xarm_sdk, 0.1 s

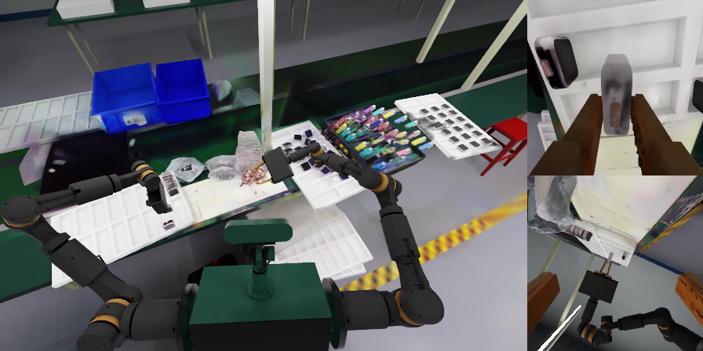R 569 -6 153, -14 87 -47, -84 -36 -41, 69. L 452 408 107, 5 3 -100, 94 34 6, 15. Camera -97 -4 1001, 62 -2 -79, -4 -100 0
right.set_servo_cartesian([569.0, -6.1, 152.6, -139.1, 51.6, -32.9])
right.set_gripper_position(813)
left.set_servo_cartesian([452.1, 408.1, 107.1, 176.6, -0.8, 109.8])
left.set_gripper_position(177)

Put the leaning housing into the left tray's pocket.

right.set_gripper_position(799)
left.set_servo_cartesian([435.6, 420.7, 108.6, 179.4, -0.4, 116.9])
left.set_gripper_position(0)
